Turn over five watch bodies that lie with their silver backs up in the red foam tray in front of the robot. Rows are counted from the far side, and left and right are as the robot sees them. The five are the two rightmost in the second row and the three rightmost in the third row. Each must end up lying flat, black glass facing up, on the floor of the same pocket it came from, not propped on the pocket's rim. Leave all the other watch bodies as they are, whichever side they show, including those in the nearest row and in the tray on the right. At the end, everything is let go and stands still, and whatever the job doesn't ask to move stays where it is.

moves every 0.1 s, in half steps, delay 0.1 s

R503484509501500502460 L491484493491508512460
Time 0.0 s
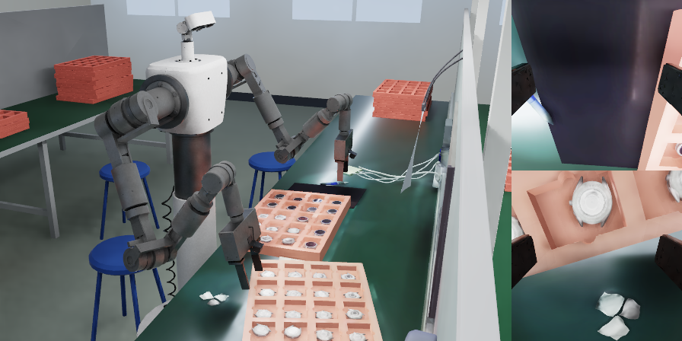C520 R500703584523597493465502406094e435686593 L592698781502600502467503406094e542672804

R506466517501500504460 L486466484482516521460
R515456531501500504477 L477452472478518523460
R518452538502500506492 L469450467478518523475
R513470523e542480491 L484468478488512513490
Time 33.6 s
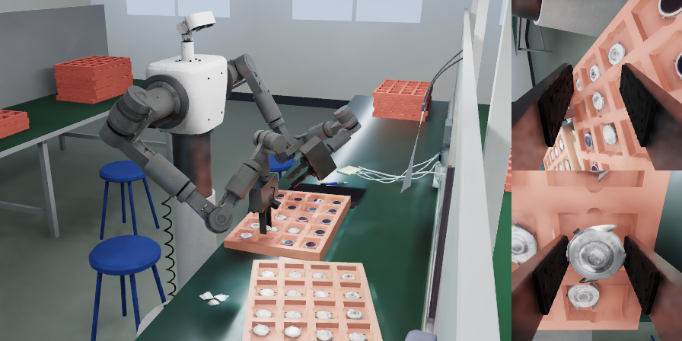C520 R510706668505600499465501406041e472675621 L534685729423557471545580540034e543670801

hold
R508500510503496497500e500500500
R526498544506482487500e503498509
R543494584510466475500e506496521
R555484623515452465500e508496529
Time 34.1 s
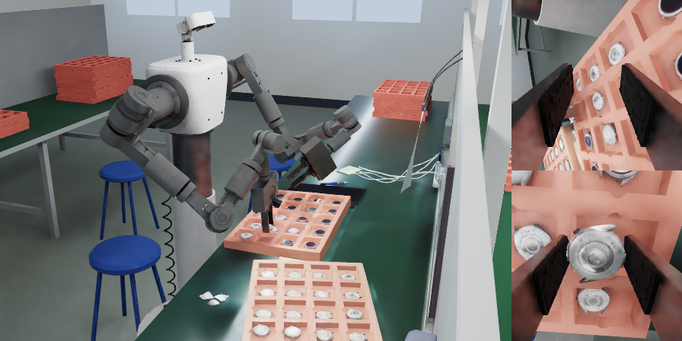C520 R514706675511599503474506404041e472675622 L534685729423557471545580540034e543670801

R557474647517444460500e510494533
R549462659516442456500e510492535
R534454660513442455500e511492536
R519450646513448459500e508492533
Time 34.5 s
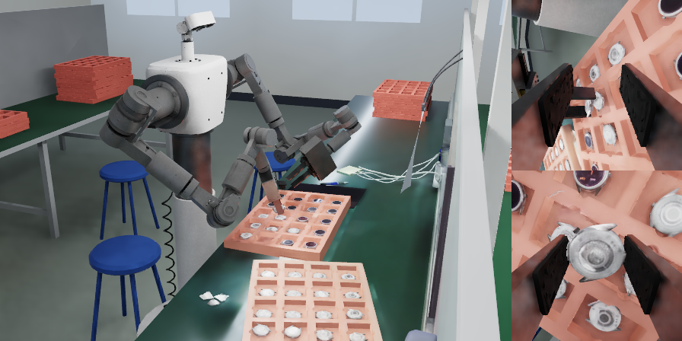C520 R525700706535590525520519404041e473674628 L534685729423557471545580540034e543670801

R507456612510462469500e507494525
R499472568506476481500e504496516
R499490526502490493500e502498506
R499498504
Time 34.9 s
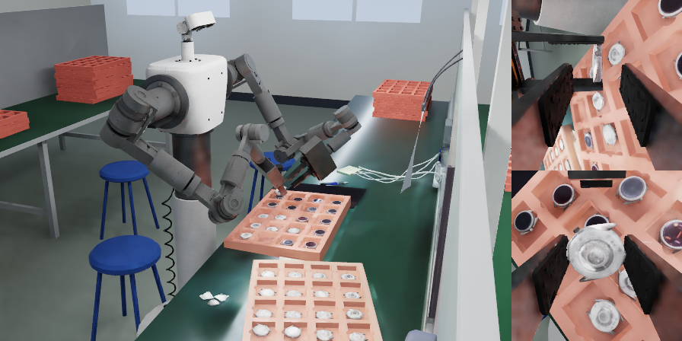C520 R526692726544580540546518413041e474673633 L534685729423557471545580540034e543670801

hold
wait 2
L478520491e482516498
L438550476e449542495
L427554473e443546495
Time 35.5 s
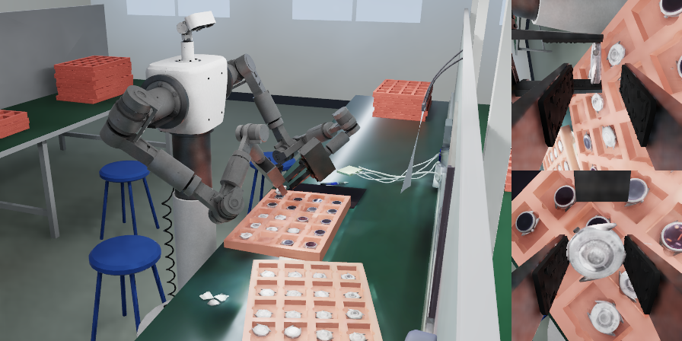C520 R526692726544580540547517413041e474673633 L530688728424557471545580540034e541672801

L462526488e471522498
L490506497
hold
hold
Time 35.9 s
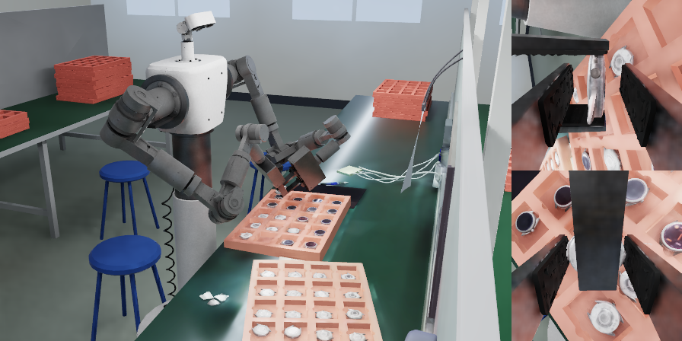C520 R526692726544580540547517413041e474673633 L523694725423557471544580540034e535677800

hold
L500500500500500500473
L500500500500500500473
L500500500500500500491
hold
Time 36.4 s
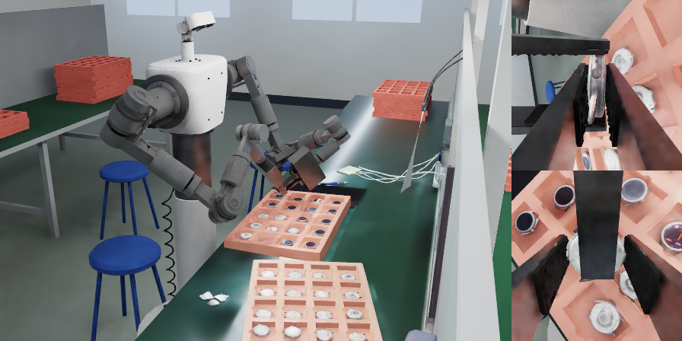C520 R526692726544580540546517413041e474673633 L523694725423557471544580540010e535677800

hold
hold
R500500500500500500519
R501500502500500500519
R500500500500500500506
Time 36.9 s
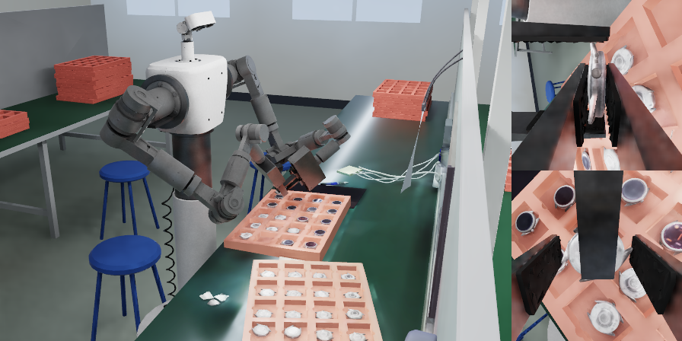C520 R526692726544580540546517413056e474673633 L523694725423557471544580540010e535677800

hold
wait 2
L500500500534474513500
L500500500569448526500
L500500500576442528500
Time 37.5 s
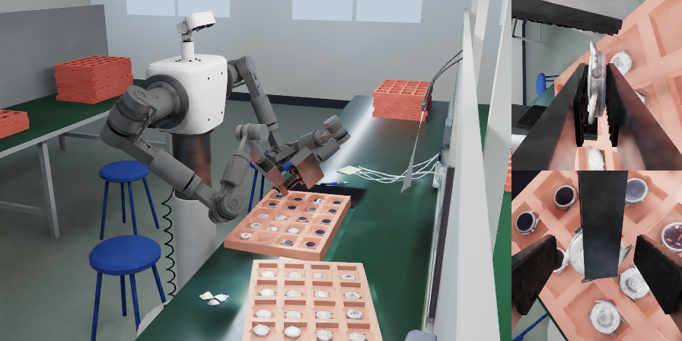C520 R526692726544580540547517413059e474673633 L523694725423557471531573561010e535677800

L500500500577444530500
L500500500575444530500
L500500500577442530500
L500500500577442530500
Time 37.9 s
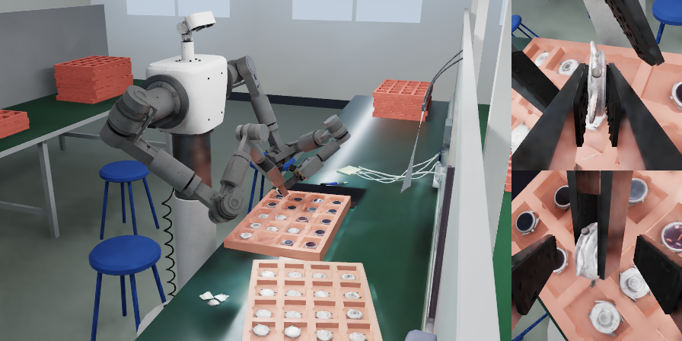C520 R526692726544580540547517413059e474673633 L523694725423557471482525595010e534677799

L500500500574444529500
L500500500574444529500
L500500500577444530500
L500500500577442530500
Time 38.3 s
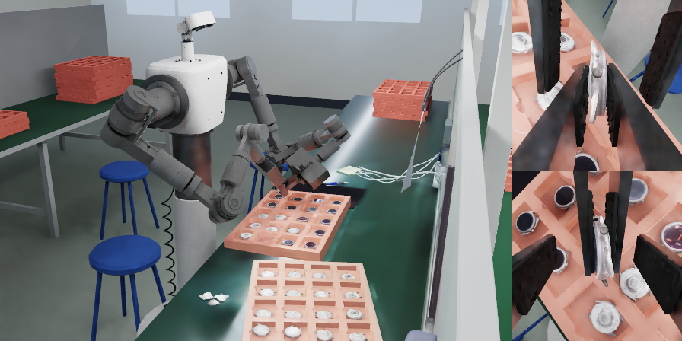C520 R526692726544580540547517413059e474673633 L523694725423557470444463574010e533678798

L499500498576442528500
L500500500577444530500
L500500500575444530500
L500500500575442530500
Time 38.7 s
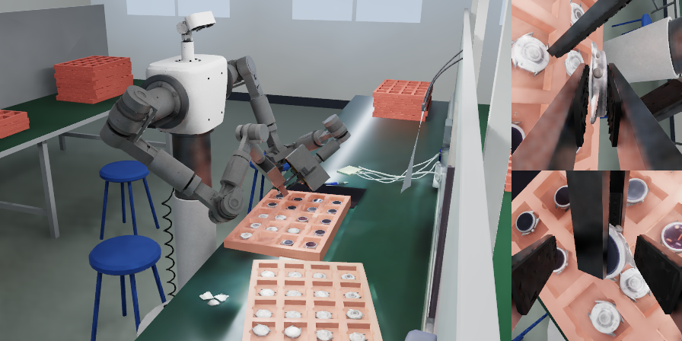C520 R526692726544580540547517413059e474673633 L523693725424557470438422510010e532678796

L500500500577442530500
R500500500500500500475 L499500498541470515500
R501500502500500500475 L499500498507494502500
R500500500500500500491
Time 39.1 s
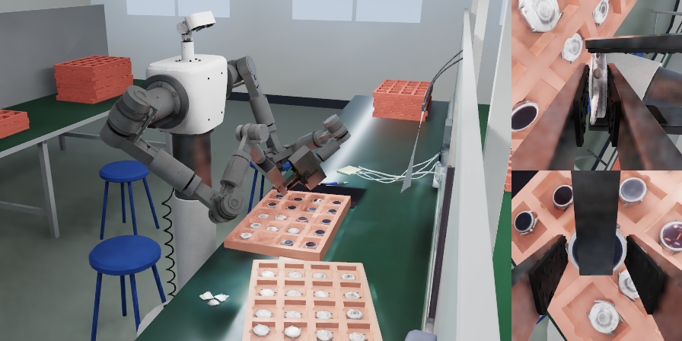C520 R526692726544581539546517413042e475673633 L523694725424557471455420460010e531679794

R500500500500500500494
R500500500500500500494
R499500503500500500494
R501500502500500500504
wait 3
L500500500500500500512
L500500500500500500512
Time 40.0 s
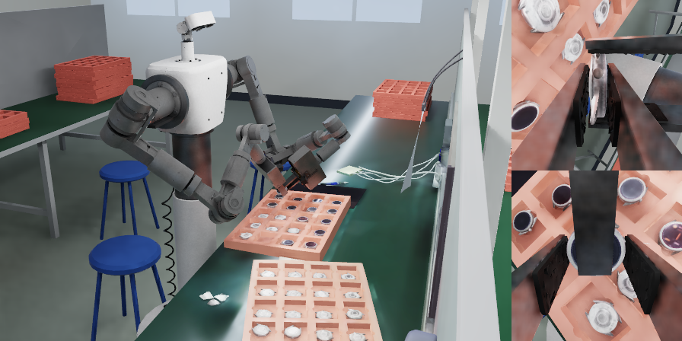C520 R526692726544581539546517413041e475673633 L523694725424558470455420460014e531679794

L500500500500500500505
hold
hold
hold
L513490506500500500512
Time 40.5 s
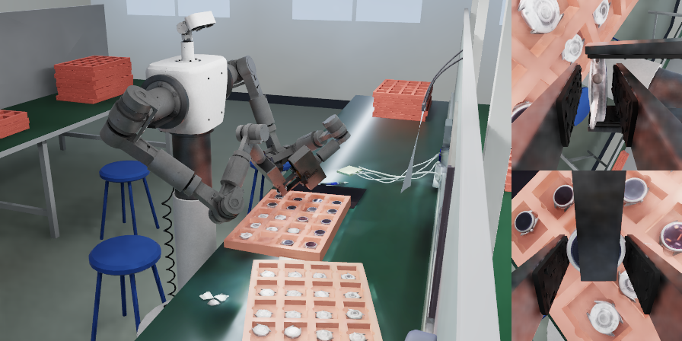C520 R526692726544581539547517413041e475673633 L523694725424558470455420460022e531679794

L525480510500500500512
L532474512
L534474513
L537474514
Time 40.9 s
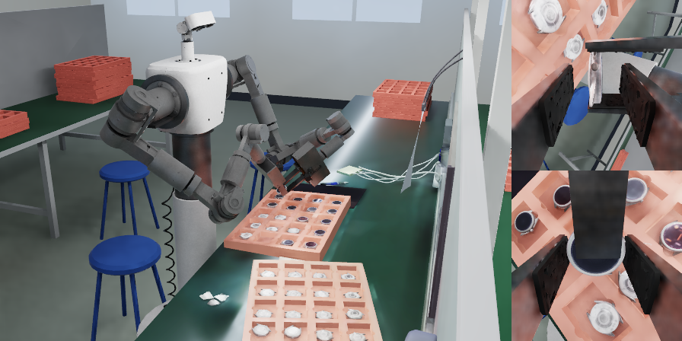C520 R526692726544581539547517413041e475673633 L528690727424557470456420460034e535676794

L534474513
L520484508
L507496502
hold
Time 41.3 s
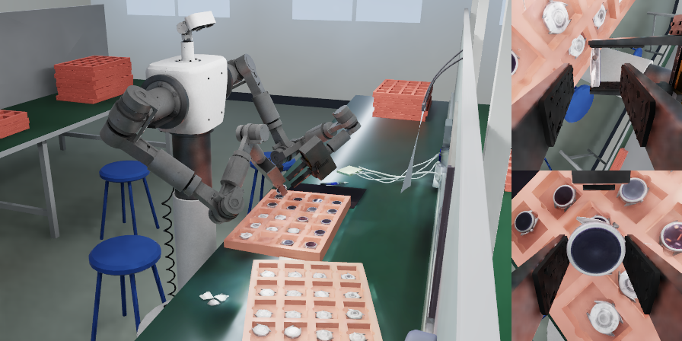C520 R526692726544581539547517413041e475673633 L534686729424558470455420460034e540672795

hold
hold
R499506485499506504500e497502497
R501520449497520514500e493506492
R498536405492534526500e488510485
